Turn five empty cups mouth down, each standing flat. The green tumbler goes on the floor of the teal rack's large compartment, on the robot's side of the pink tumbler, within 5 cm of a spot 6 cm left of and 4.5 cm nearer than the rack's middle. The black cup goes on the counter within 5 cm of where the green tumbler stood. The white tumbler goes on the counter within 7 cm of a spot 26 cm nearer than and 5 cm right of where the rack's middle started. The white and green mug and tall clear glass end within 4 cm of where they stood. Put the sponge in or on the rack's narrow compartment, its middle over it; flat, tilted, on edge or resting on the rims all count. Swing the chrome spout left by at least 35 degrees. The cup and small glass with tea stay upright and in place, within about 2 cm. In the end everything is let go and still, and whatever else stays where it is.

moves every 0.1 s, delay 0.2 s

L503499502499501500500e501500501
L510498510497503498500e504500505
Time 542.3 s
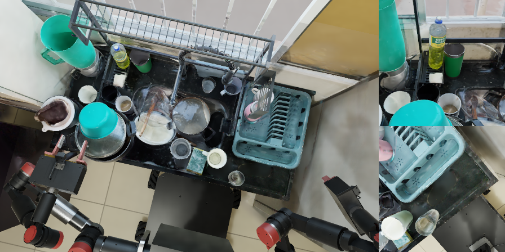C582 R616735233508595530555521419070e572721209 L405733271520533592597502478070e347755230

R502499500 L520497520495505496500e508502509
L529498531492507494500e512502513
L536499542491508493500e515504517
L540504554490508493500e519506520
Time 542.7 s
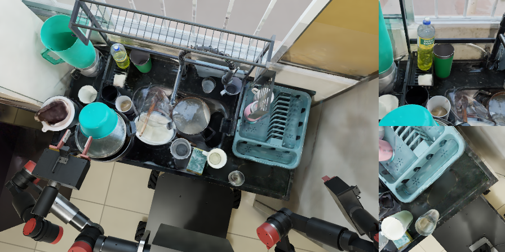C582 R616735233508595530555521419070e572721209 L412731277528537589596497471070e349755232

L541513565490506493500e523509522
L541524573491504494500e525512522
L539538580491502496500e528515521
L535552584492499498500e530518520
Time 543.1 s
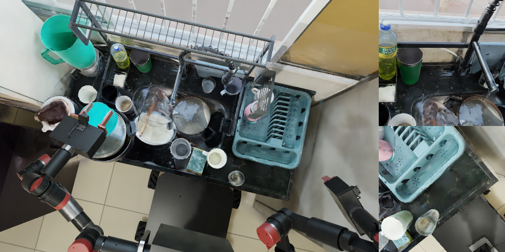C582 R616735233508595530555521419070e572721209 L429734302542544580591483462070e358758241

L531567583494498502500e532523519
L526578576496498505500e532525515
L519585567497498506500e529527511
L514588555499498509500e528527508
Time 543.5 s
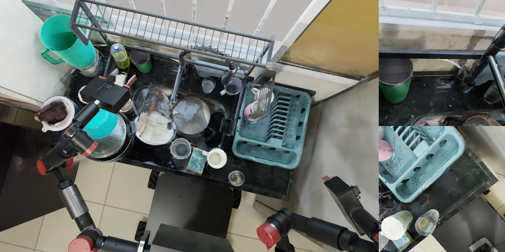C582 R616735233508595530555521419070e572721209 L443757337542550576591479464070e370767249

L510584543500499510500e526526505
L509577531500500511500e524523503
L506564521500501510500e520519502
L504547513501501507500e514514500
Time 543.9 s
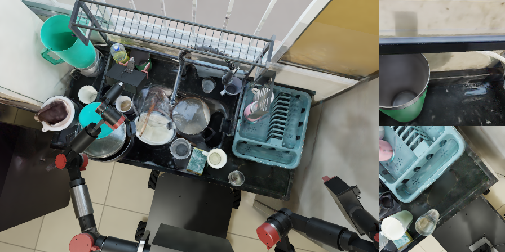C582 R616735233508595530555521419070e572721209 L449792359534556576593491465070e381777252

L502528506500500504500e508509500
L500512502e504503500
L499504501
L498502501
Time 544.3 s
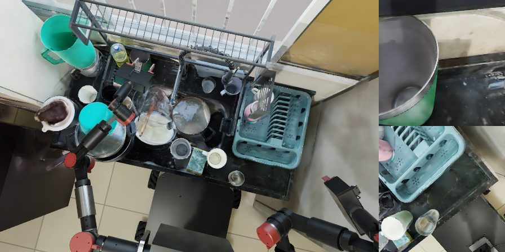C582 R616735233508595530555521419070e572721209 L450809364529558576593500464070e386783253

L498502501
L498502501
L499502501
hold
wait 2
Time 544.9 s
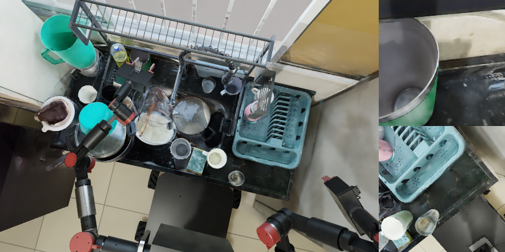C582 R616735233508595530555521419070e572721209 L450809365529558576593500464070e387783253

hold
L501504504500500500460
L502508509500500500460
L502507508500500500469
L503507507500501500482
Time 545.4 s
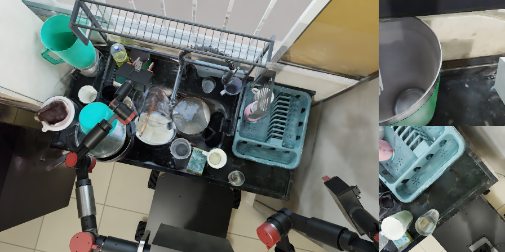C582 R616735233508595530555521419070e572721209 L450810366529558576593500464054e388783253

L504509509500500500493
L505510509
L505509509
L504509509
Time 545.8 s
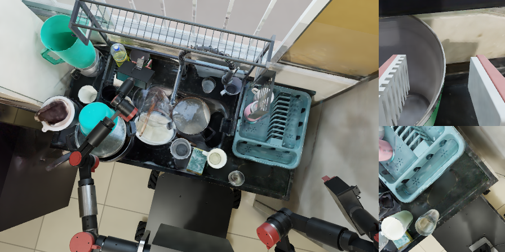C582 R616735233508595530555521419070e572721209 L451814370529558576593500464031e391783254

L505510509
L504508507
L502503503
hold
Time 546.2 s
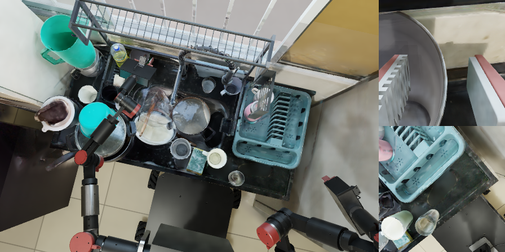C582 R616735233508595530555521419070e572721209 L453818374529559576593500464030e396783255

L501500500500501500470
L500500500500501500470
L500499500500500500480
L500500500500500500492
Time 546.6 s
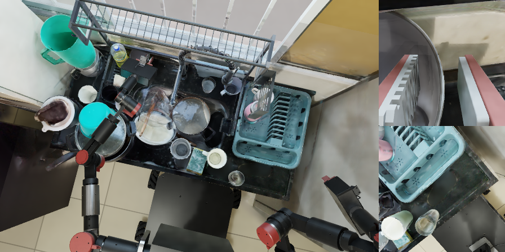C582 R616735233508595530555521419070e572721209 L453818374529559576593500464014e397783255

L500500500500500500492
L500500500500500500492
L500499494
L500497488
L499497487
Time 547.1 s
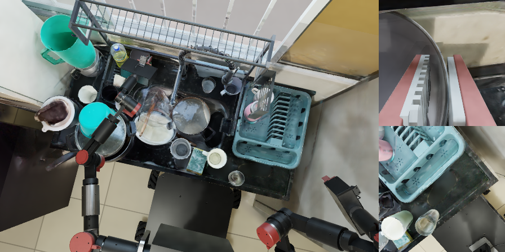C582 R616735233508595530555521419070e572721209 L453818374529559575593499464009e397783255

L500497487
L500497486
L499498492
L499498492
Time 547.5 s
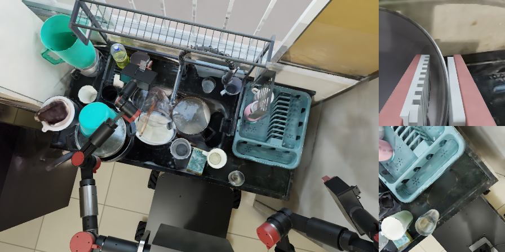C582 R616735233508595530555521419070e572721209 L454818368529559575593500464009e392785254

L500497488
L500497487
L499497487
L500497487
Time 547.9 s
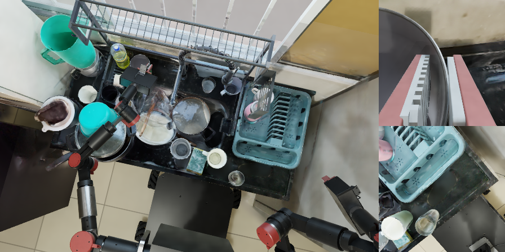C582 R616735233508595530555521419070e572721209 L454817363529559575593500464009e388786252

L499498492
L501480490501501503492
L502461485501503507492
L503453484501504508492
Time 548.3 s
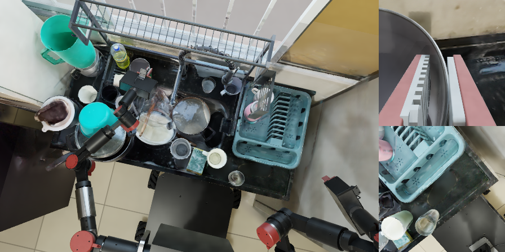C582 R616735233508595530555521419070e572721209 L454815358529560575593501464009e386786251

L502453484501503507492
L502454484501503507492
L502454484501504508492
L502454483501503508492
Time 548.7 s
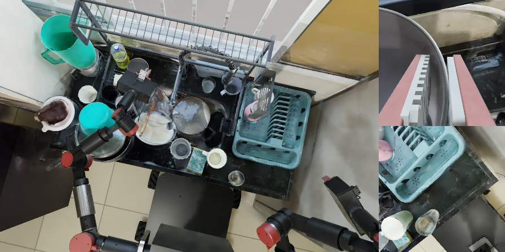C582 R616735233508595530555521419070e572721209 L455796351525562574591511459008e385777254

L503453483501503507492
L502473491500502504492
L501491498
hold
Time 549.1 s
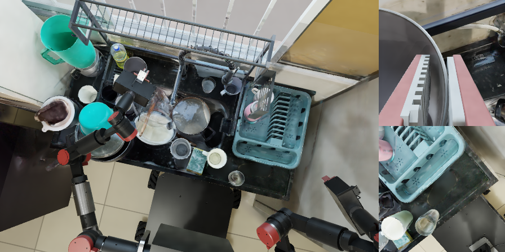C582 R616735233508595530555521419070e572721209 L456778344523564574587521455008e387766257

hold
hold
hold
L528480489505509500492e507494502
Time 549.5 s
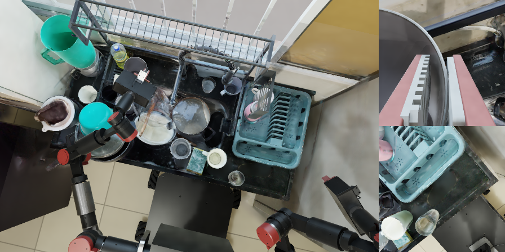C582 R616735233508595530555521419070e572721209 L456777344522564573587521455008e388764257

L597430452516530501492e527478508
L580442458513524500492e523480507
L603422418521534502492e533469505
L577441433517527503492e526476503
L602420375527541503492e539462500
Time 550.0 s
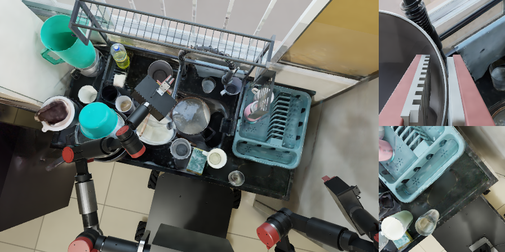C582 R616735233508595530555521419070e572721209 L488754327547551572567534433008e396757259

L566451408520529505493e527473499
L576445357528539504493e539462494
L544470403520525505493e526474495
L539475383522529504493e529471491
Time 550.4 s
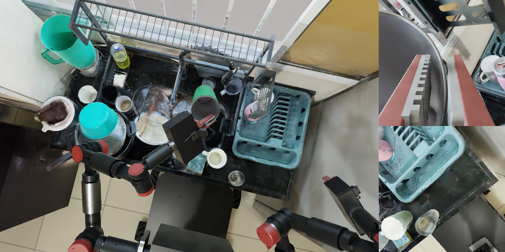C582 R616735233508595530555521419070e572721209 L523728283577533554527561425008e410744260

L526488398522525506493e525475490
L513494443511514502493e514486494
L501499494
hold
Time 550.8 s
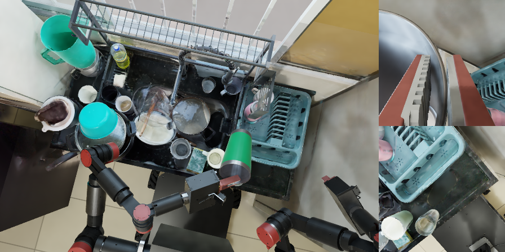C582 R616735233508595530555521419070e572721209 L538719240592526530496582443008e421733257

hold
hold
R502502500498500499500e500502501
R506509502493500495500e501509505
R512518505487500490500e501520510
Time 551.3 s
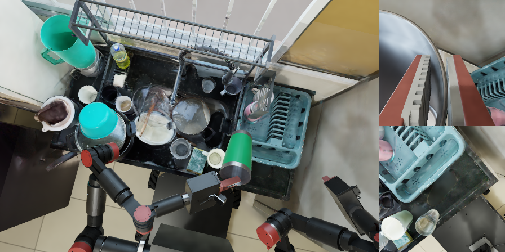C582 R616735233508595530555521419070e572722209 L538720239592526530495582443008e421733257

R517527506481499487500e502529513
R519532507475497483500e502536515
R521535508470496480500e502544515
R521537509467494478500e501550513
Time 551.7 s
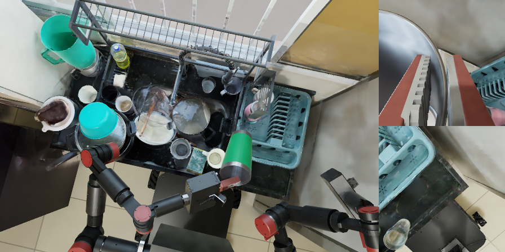C582 R622743235524597508557493418070e573731213 L538720239592526530495582444008e421733257

R520538510465492476500e500555509
R516540513462489476500e498558505
R511539517461487477500e497558500
R505539520462485477500e496557495
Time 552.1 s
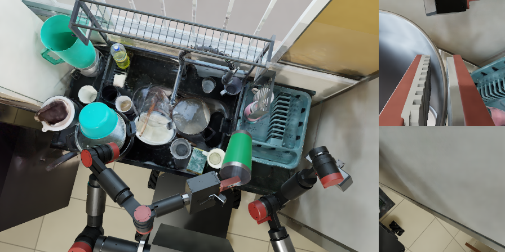C582 R631759239557576468552437442070e573753218 L538720239592526530495582444008e421733257

R498542522463484478500e494557491
R493542522466484481500e494551487
R489541520469484484500e493545485
R485540518473485486500e493539484
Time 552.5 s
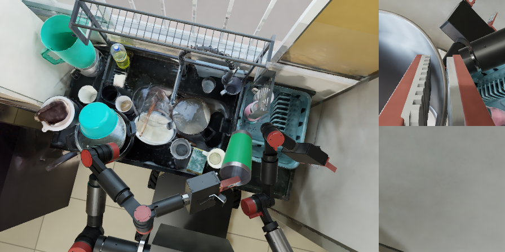C582 R632776248585527455530404498070e572776216 L538720239592526530495582444008e421733257

R485536515478487489500e494531485
R488528510484490493500e495522488
R493516505491495496500e497512493
R497506502496498499500e500503499
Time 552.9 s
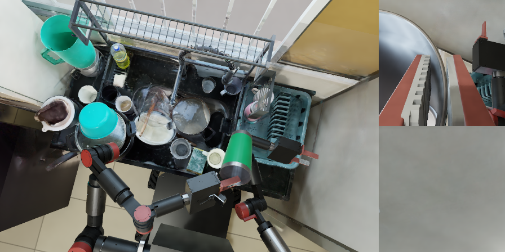C582 R627792255595495470507408538070e569792210 L538720240592526530495582444008e421733257

hold
hold
hold
hold
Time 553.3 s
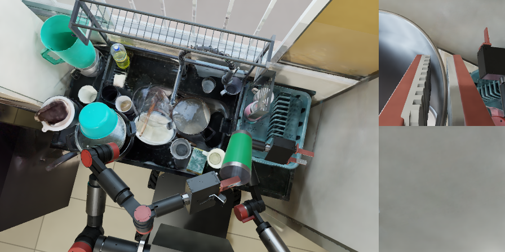C582 R625794256596491474503410543070e569795208 L538720240592526530495582444008e421733257

R501497503500499498500e501500500
R502487512499495494500e502504499
R501473524497489489500e503512495
R496460533495485483500e504518492
R484451537493483478500e505520489
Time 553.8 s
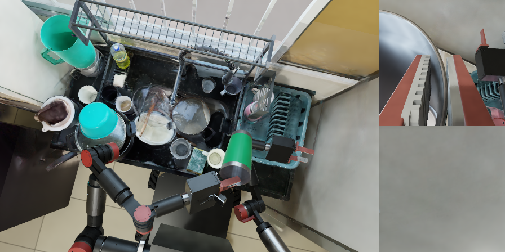C582 R626790260597485480495411544070e569796207 L538720240592526530495582444008e421733257

R467443538492481473500e505524486
R446440535491481469500e505527483
R426443527490483467500e504526482
R409448515490484465500e504527479
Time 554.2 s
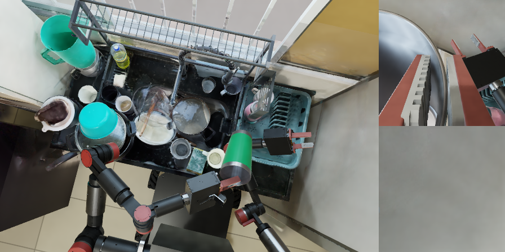C582 R615767276586450508452425546070e571805203 L538720240592526530495582444008e421733257

R399458503492487466500e503525478
R396469491495489468500e502521480
R405479483496492471500e502518481
R419488477498495476500e502516482
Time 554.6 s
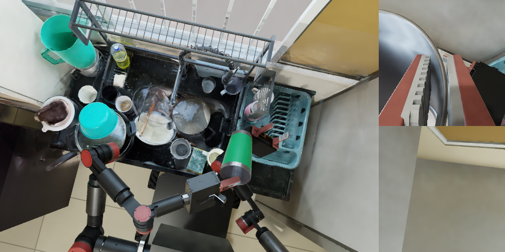C582 R575745280547417532414466539070e573815195 L538720240592526530495582444008e421733257

R440494479500496483500e501511487
R466497487500497490500e500506492
R489500496500499497500e500503496
R498500499
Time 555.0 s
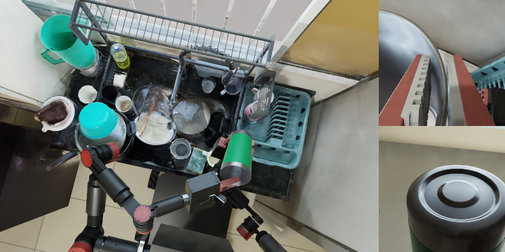C582 R545740272516408536406496533070e573821188 L538720239592526530495582444008e421733257

hold
hold
hold
R501496499
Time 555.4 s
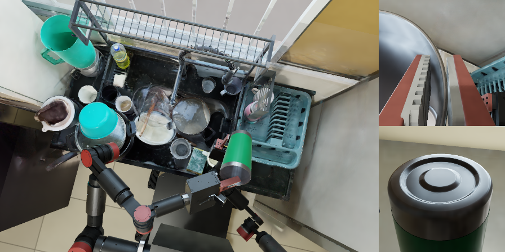C582 R543740271514408536405498532070e573821188 L538720239592526530495582444008e421733257

R502493499499500500500
R502486499
R501479499
R500488500
R500498500
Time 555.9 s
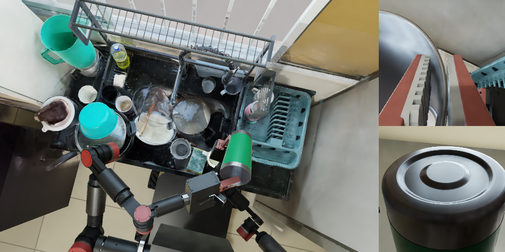C582 R543736271514408537405499532070e573821187 L538720239592526530495583444008e421733257

R500500500500500500460
R500500500500500500460
R500500500500500500460
R500500500500500500460
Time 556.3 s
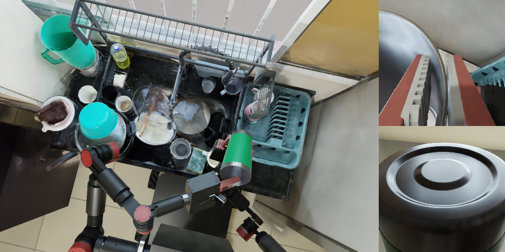C582 R543734271513408537405499532070e573821188 L538720239592526530495583444008e421733257

R500500500500500500460
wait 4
L500500500500500500516
L500500500500500500516
L500500500500500500511
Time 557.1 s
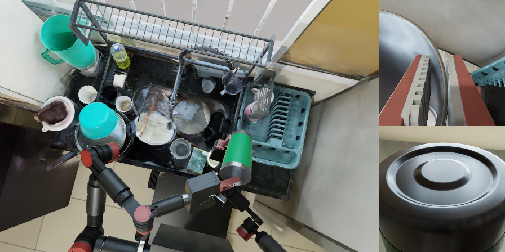C582 R543734271513408537405499532070e573821188 L538720239592526530495583444011e421733257

hold
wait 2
L493492491
L486484481
L484481478
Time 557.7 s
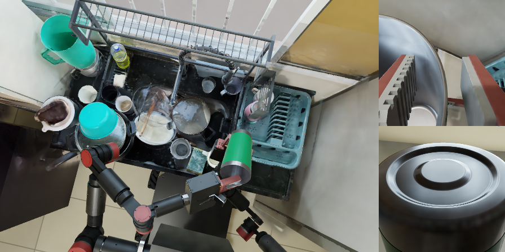C582 R543734271513408537405499532070e573821188 L538719239592526530495583444023e421732256

L484481478
L491489488
L498498497
hold
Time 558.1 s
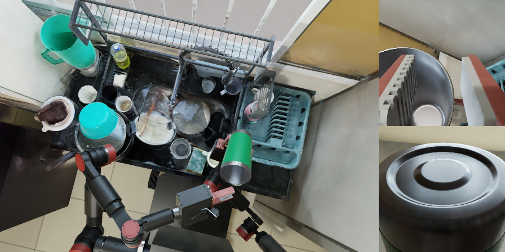C582 R543734271513408537405499532070e573821188 L532711231592525530496583444023e420725254

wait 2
R500500500501489505490
R500500500503478509490
R500500499504476510490
R500500500504477510490
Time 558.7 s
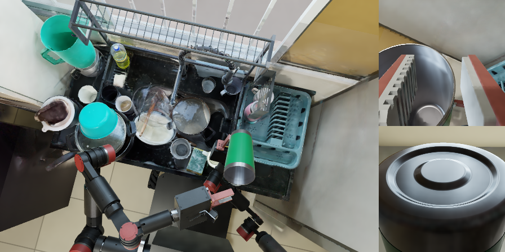C582 R543734271514408538402493520070e573821188 L531711230592525530496583444023e419724253

R500500500502487505490
hold
hold
hold
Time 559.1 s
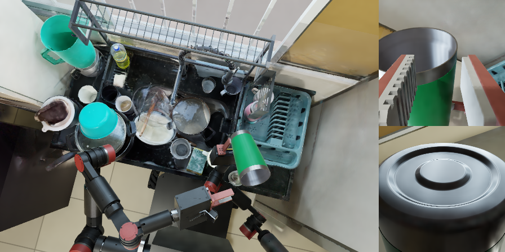C582 R544734271515408537402482494070e576820190 L531711230592525530496583444023e419724253

hold
L500504513497497501500e497502501
L497516547488488502500e490506504
L487535590476476504500e480512507
L470557625467466505500e471518508
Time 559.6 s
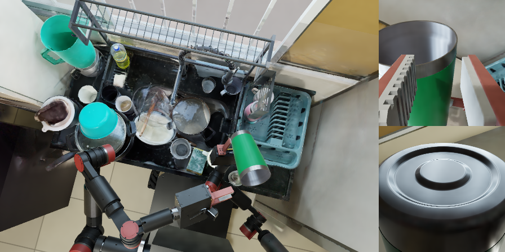C582 R544734271515408537402482494070e576820190 L531713235590527533497580440023e418725254

L445579643460457504500e464523509
L461551583476473502500e478514505
L444562580476470501500e476516503
L398603613462451500500e462526503
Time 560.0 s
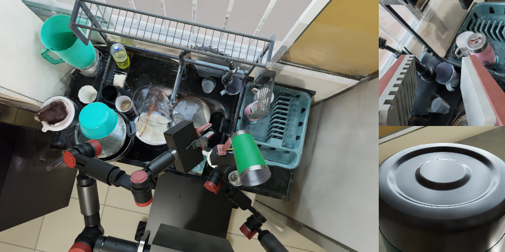C582 R544734271515408537402482494070e576820190 L516737285566553554532545416023e406732257

L423572574475467501500e474519502
L417570552478467500500e476517499
L371605560469449500500e466524497
L408572536480467501500e476518498
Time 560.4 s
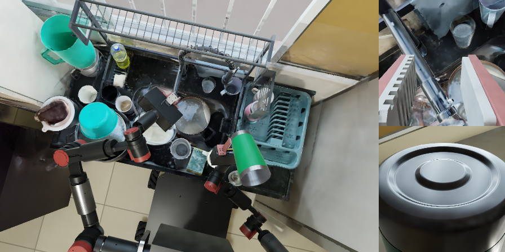C582 R544734271515408537402482494070e576820190 L483770319536576554574512434023e395740257

L417560516484471501500e480515496
L392575511480460501500e476518494
L394569502483464503500e476517493
L438540497491479502500e486510496
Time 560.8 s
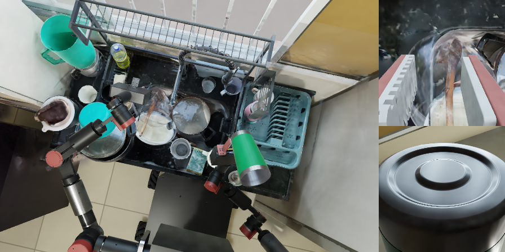C582 R544734271515408537402482494070e576820190 L439804333508592538599498485023e385747256

L478514498497493501500e495504498
L497502499
hold
hold
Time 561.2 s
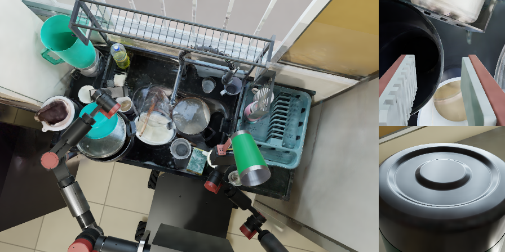C582 R544734271515408537402482494070e576820190 L415818332496596527599501512023e379751254

hold
R502500501500499501490e500500500
R510502503499496505490e500500499
R520504507498493511490e500501498
R528507510497490516490e499501498
R535510511497487520490e500502497
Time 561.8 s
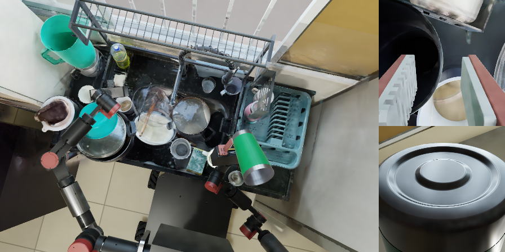C582 R546734272518410539403477490070e576821190 L416818332496596527599501512023e379751254

R542515513498484525490e500503496
R544521515499483528490e499503496
R546526515500482532490e499503495
R546531515501481535490e499503495
